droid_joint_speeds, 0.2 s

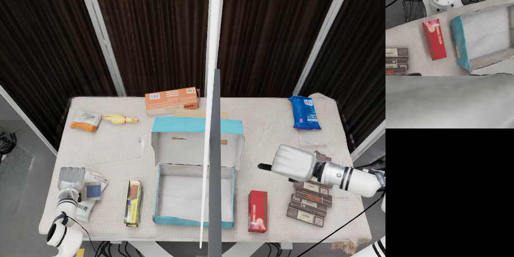R joints 57 -28 -13 -97 -126 73 15, 331 -206 304, -5 24 -97, 28 94 22, 84, tips -23 74 136, -33 144 144, -31 76 88, -43 78 70, -59 76 60. L joints 16 -104 -76 -103 -2 29 158, 346 443 74, 1 -1 -100, 99 12 1, 83, tips 2 74 137, 15 143 150, 19 75 87, 34 77 76, 49 78 63. Camera -33 17 1200, 49 2 -87, 3 -100 -1

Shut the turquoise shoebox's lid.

[0.11, -0.06, 0.09, 0.10, 0.22, -0.09, 0.20, 0.15, 0.000, 0.000, 0.000, 0.000, 0.000, 0.000, 0.000, 0.000, 0.000, 0.000, 0.000, 0.000, 0.000, 0.000, 0.000, 0.08, 0.87, 0.05, -0.23, -0.74, -0.41, -0.11, 0.14, 0.000, 0.000, 0.000, 0.000, 0.000, 0.000, 0.000, 0.000, 0.000, 0.000, 0.000, 0.000, 0.000, 0.000, 0.000]
